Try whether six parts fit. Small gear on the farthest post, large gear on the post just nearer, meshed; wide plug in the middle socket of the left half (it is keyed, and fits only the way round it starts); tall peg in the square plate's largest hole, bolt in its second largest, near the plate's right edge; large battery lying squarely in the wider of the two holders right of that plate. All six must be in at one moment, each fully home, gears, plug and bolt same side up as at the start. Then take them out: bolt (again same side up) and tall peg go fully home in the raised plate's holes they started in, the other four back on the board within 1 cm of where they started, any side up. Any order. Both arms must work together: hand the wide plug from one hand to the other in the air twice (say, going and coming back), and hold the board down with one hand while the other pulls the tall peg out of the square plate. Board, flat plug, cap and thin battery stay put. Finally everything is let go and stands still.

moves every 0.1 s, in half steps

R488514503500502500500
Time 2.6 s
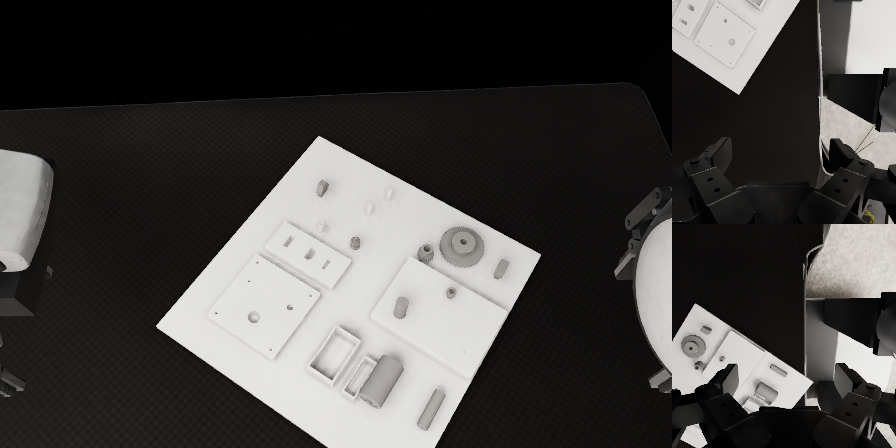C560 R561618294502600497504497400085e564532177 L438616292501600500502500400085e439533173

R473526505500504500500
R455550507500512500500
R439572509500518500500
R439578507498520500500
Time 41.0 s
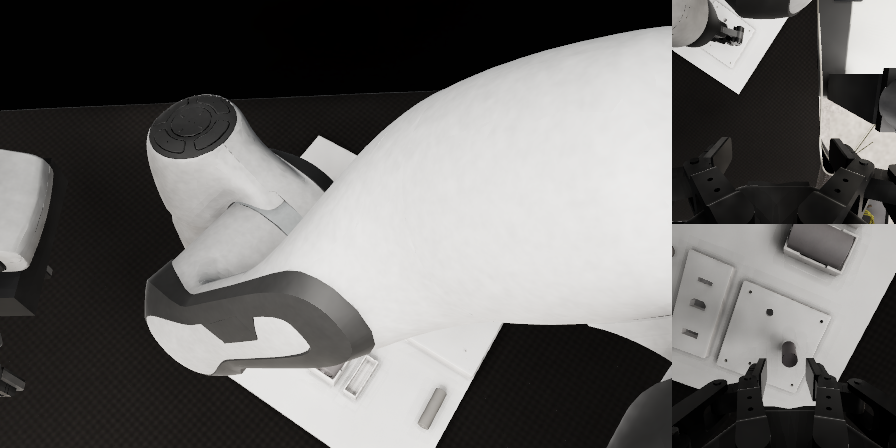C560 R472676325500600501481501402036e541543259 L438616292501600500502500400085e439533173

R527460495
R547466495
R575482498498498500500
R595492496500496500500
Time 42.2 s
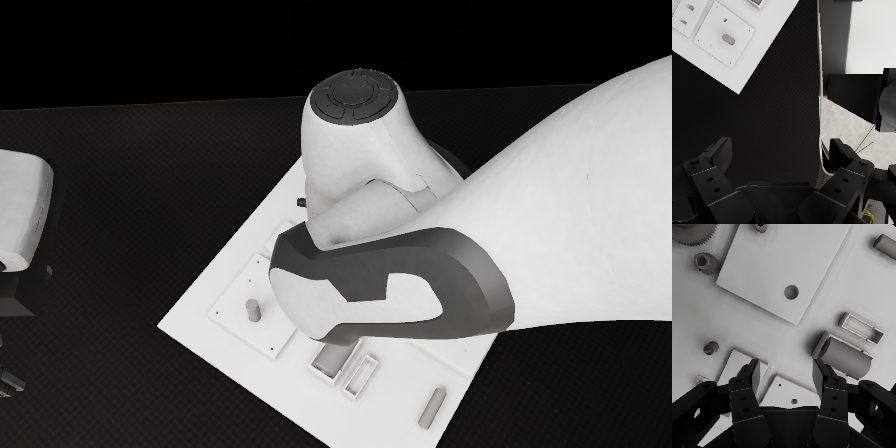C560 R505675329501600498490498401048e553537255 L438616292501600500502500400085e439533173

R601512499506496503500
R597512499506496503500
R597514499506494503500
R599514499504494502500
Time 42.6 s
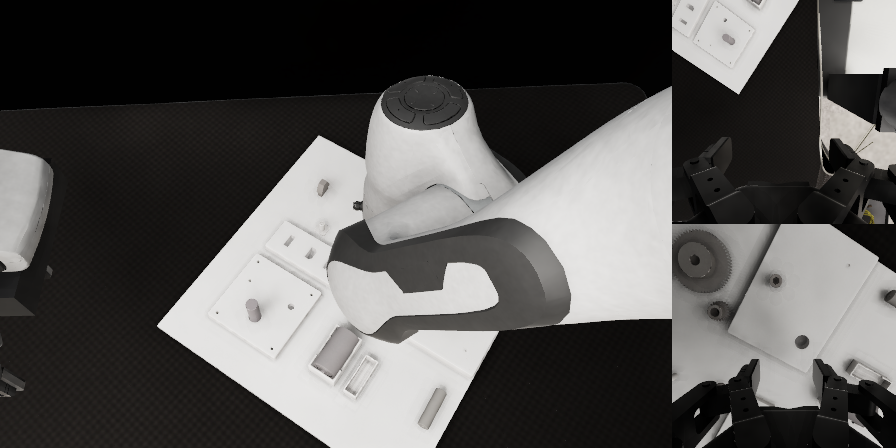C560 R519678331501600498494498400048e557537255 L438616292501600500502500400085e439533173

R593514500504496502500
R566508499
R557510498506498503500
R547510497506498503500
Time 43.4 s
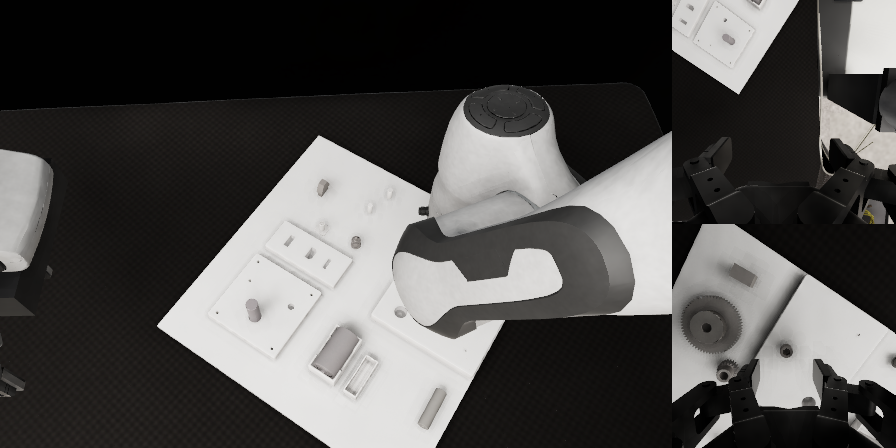C560 R535681332501600498498499400048e561537255 L438616292501600500502500400085e439533173

R520514498
R514518498
R512524497
R514528500
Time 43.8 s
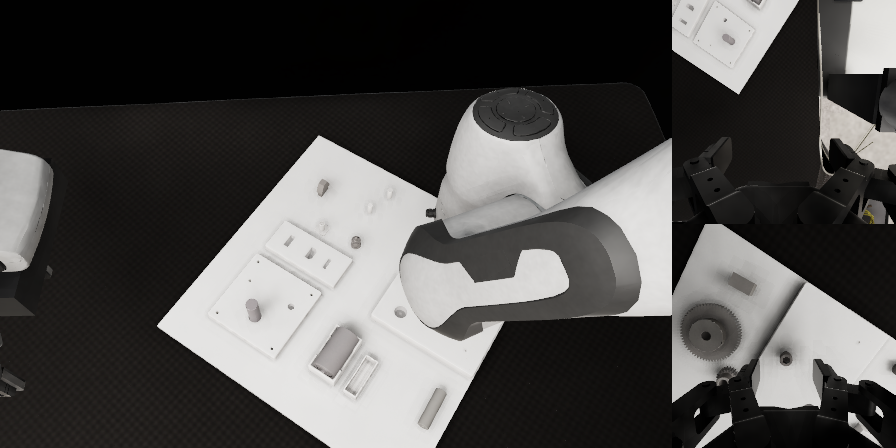C560 R537682332501600499497499400048e562537255 L438616292501600500502500400085e439533173

R514530500
R512526501
R508522501
R506516503
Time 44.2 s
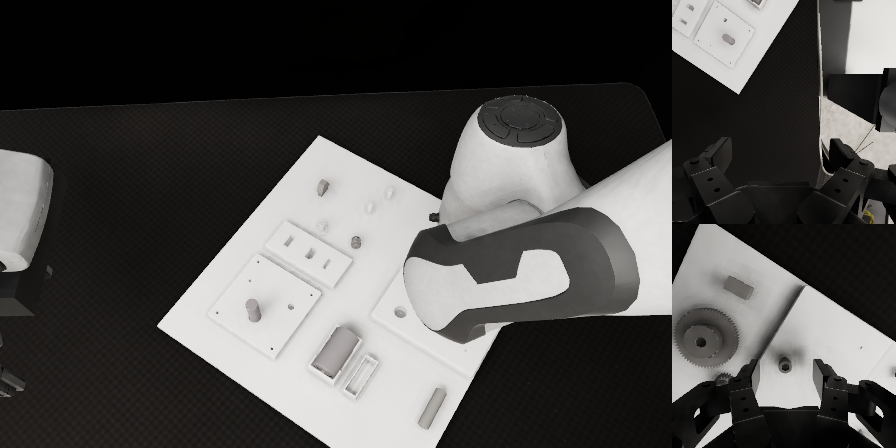C560 R538684331500600498497498400048e562537257 L438616292501600500502500400085e439533173

R506514503
R506512503
R506512503
R506512501
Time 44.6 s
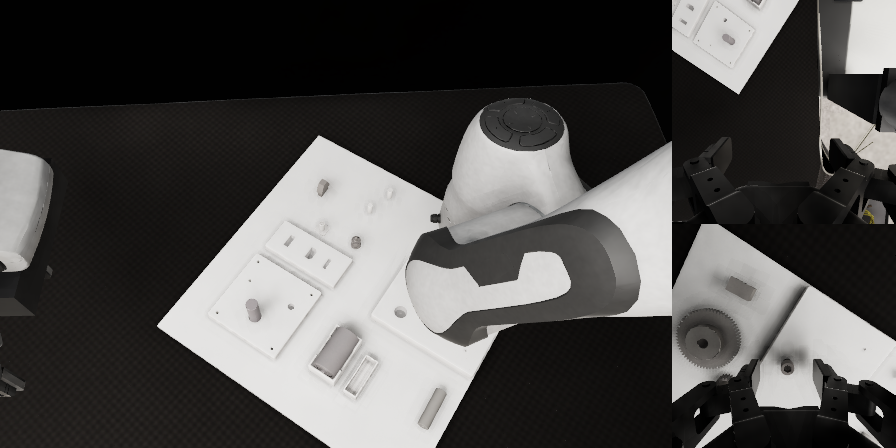C560 R538685332500600500497500400048e562538257 L438616292501600500502500400085e439533173

R504510498
R500506498
hold
R498496500
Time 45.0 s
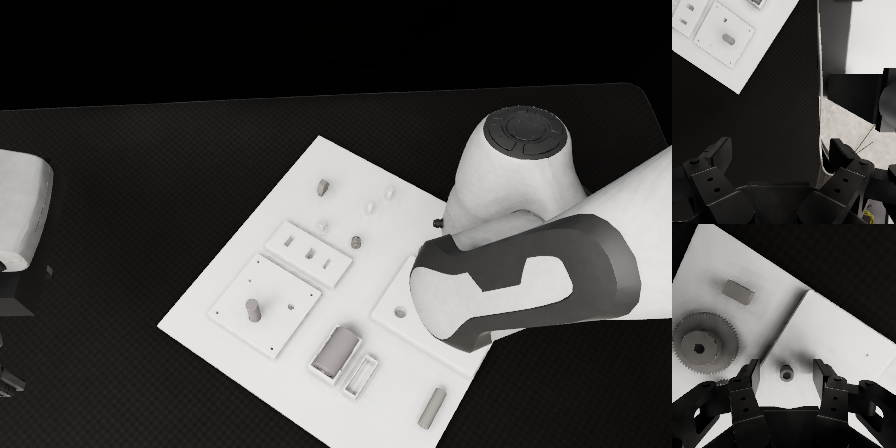C560 R539686332500600500497500400048e562538258 L438616292501600500502500400085e439533173

R498496500
R498496500
R500496500
R500496500
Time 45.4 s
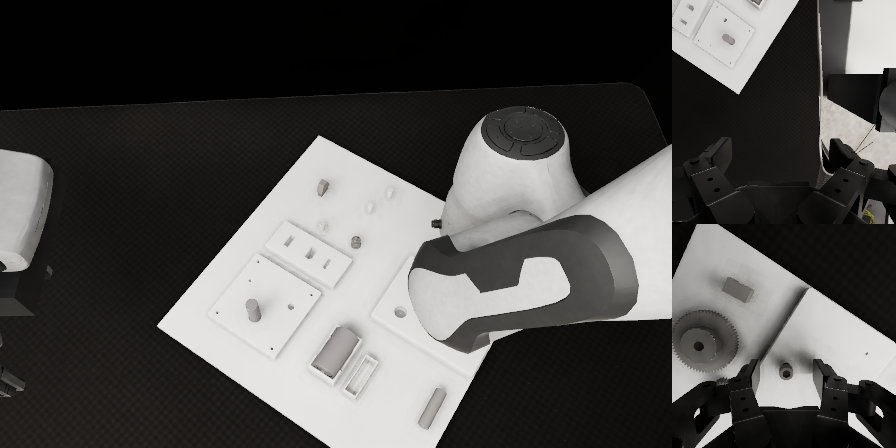C560 R538686332500600500497500400048e562538258 L438616292501600500502500400085e439533173

R502496500
R502496500
R500496500
R500496500
R500496500
R500496500
R500496500
R500496500
R500496500
hold
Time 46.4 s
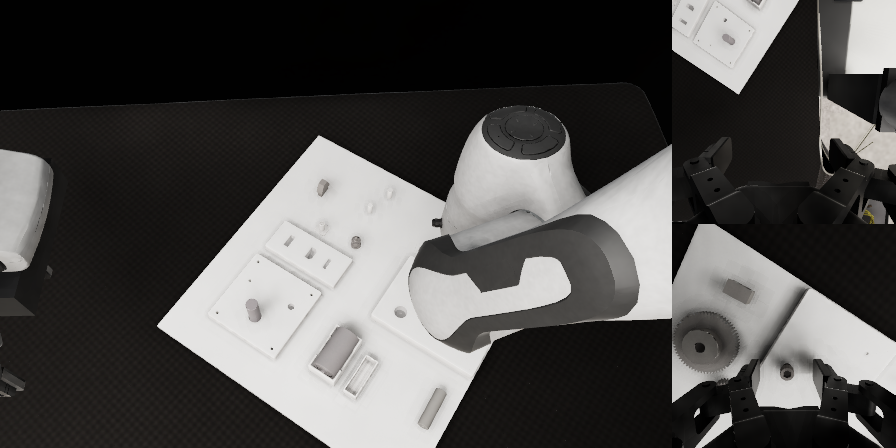C560 R538686332500600501497501400048e562538258 L438616292501600500502500400085e439533173

hold
hold
hold
R500500498498500500460
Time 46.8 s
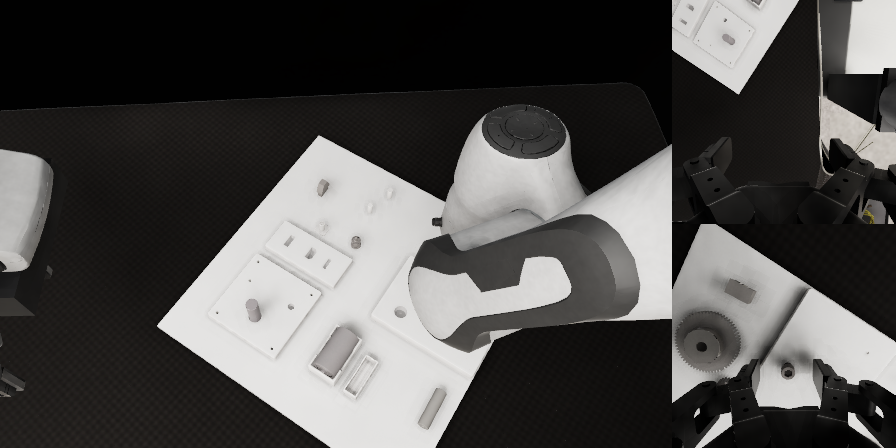C560 R538686332500600501497501400047e562538258 L438616292501600500502500400085e439533173

R500500498498500500460
R500500498498500500460
R500500498498500500470
R500500498498500500485
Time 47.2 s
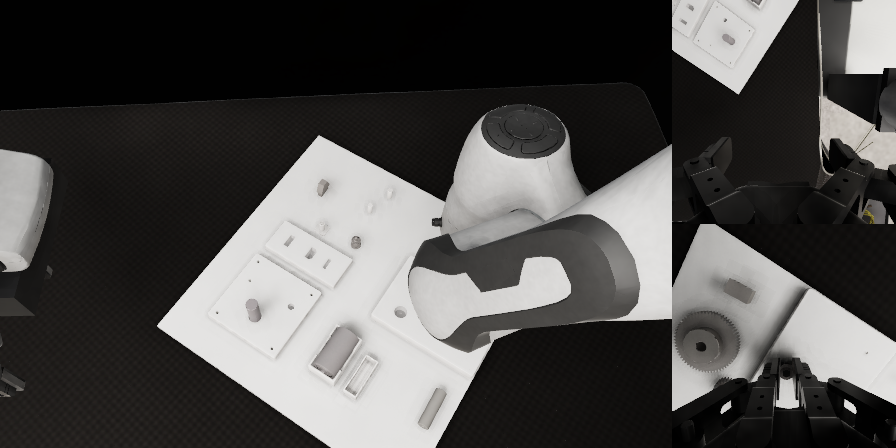C560 R538686332500600501497501400012e562538257 L438616292501600500502500400085e439533173

R500500500500500500488
R500500500500500500488
R500500500500500500488
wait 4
R500492500
R500484500
R500476500
R500470500
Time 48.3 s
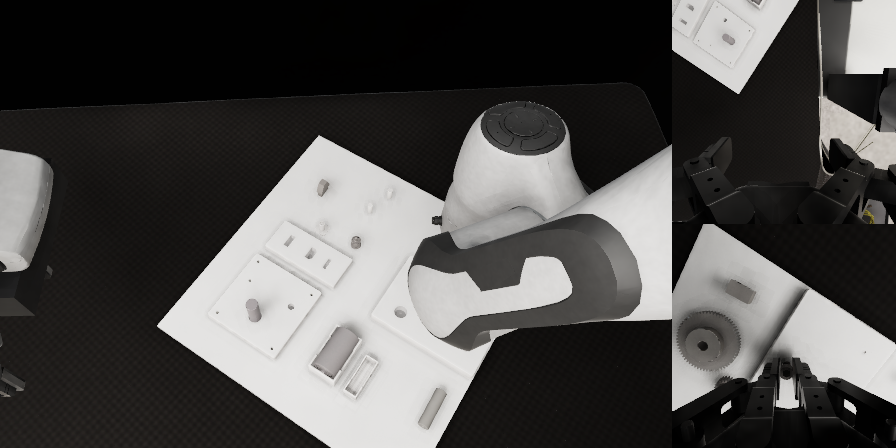C560 R538684332501600500497500400012e562537256 L438616292501600500502500400085e439533173

R500466500
R500464500
R498464498
R496464498
